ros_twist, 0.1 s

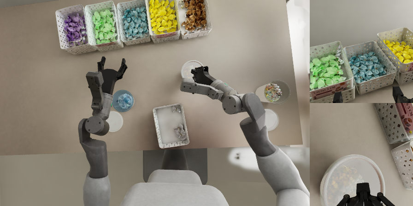R 441 -80 91, 55 47 -69, 83 -22 52, 0. L 470 227 191, 96 -13 -27, -13 -99 2, 72. Camera 296 -3 860, 2 11 -99, 0 -99 -11

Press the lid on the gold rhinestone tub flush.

right_twist: {linear: {x: -0.039, y: -0.061, z: 0.080}, angular: {x: 0.29, y: -0.22, z: -0.23}}
right_gripper: {position: 0.013}
left_twist: {linear: {x: 0.000, y: 0.000, z: 0.000}, angular: {x: 0.00, y: 0.00, z: 0.00}}
left_gripper: {position: 0.072}
